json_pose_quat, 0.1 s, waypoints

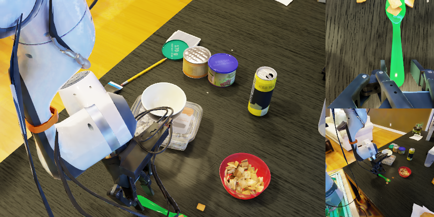R 410 48 23, 13 -41 -90, -95 -32 1, 42. Camera 107 -359 862, 46 52 -73, 75 -66 0
{"arm": {"position": [0.410, 0.048, 0.023], "rotation": [0.130, 0.793, -0.568, 0.177], "gripper": 0.042}}

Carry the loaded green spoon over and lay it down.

{"arm": {"position": [0.412, 0.046, 0.014], "rotation": [0.123, 0.794, -0.570, 0.171], "gripper": 0.041}}
